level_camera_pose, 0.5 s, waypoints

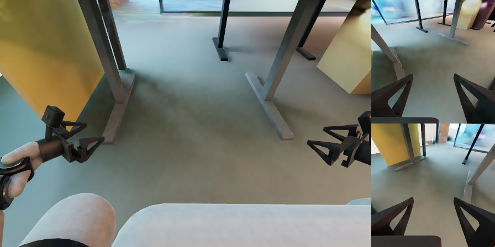R 414 391 325, -51 35 79, 83 -5 56, 89. L -287 392 336, 54 34 77, 81 3 -58, 89. Base. Camera 26, 1 72 69, 100 -1 0
R603598331449535579583495556089 L428598334554534577581503442089 B500500500

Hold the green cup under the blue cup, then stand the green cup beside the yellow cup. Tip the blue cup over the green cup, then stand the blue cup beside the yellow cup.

R606587326443531576580499560090 L426587329561531573577500436089
